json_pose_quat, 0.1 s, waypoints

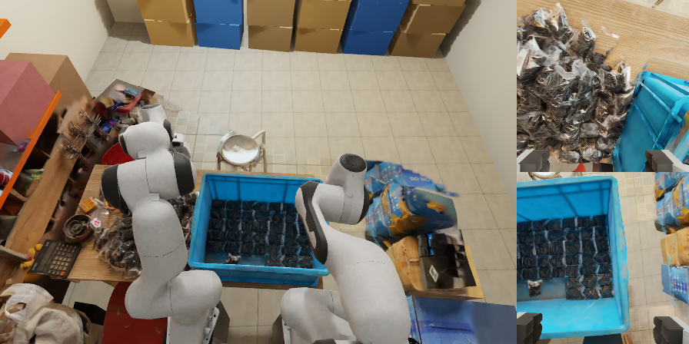R 323 -217 480, 0 2 -100, -5 -100 -2, 78. L 524 412 314, -33 -13 -94, 27 -96 3, 66. Camera -123 -11 1382, 53 3 -85, 11 -99 3
{"right": {"position": [0.323, -0.217, 0.480], "rotation": [0.011, -1.000, 0.025, 0.002], "gripper": 0.078}, "left": {"position": [0.524, 0.412, 0.314], "rotation": [0.040, 0.975, 0.133, -0.175], "gripper": 0.066}}

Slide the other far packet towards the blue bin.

{"left": {"position": [0.584, 0.483, 0.233], "rotation": [0.020, 0.972, 0.116, -0.205], "gripper": 0.068}}
